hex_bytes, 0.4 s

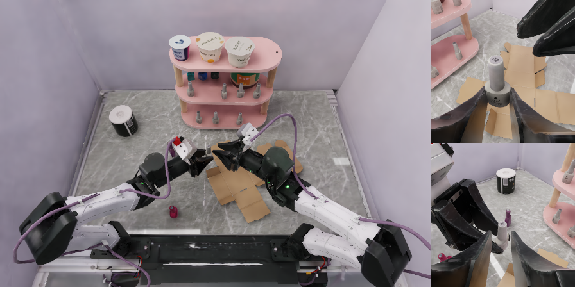R 6 677 423, -83 -6 56, 56 0 83, 27. L -29 746 441, 83 -1 56, 56 -1 -83, 27. Camera 966, 0 84 54, 100 0 0

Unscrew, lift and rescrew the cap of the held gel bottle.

8137E98058178157FFB32800800800800800800FFF
